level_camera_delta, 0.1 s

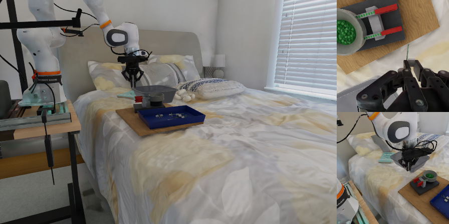R -207 179 1304, 1 100 3, -100 1 4, 15. Camera 344, 0 25 97, 100 0 0

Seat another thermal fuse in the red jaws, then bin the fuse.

R525503543501514502485
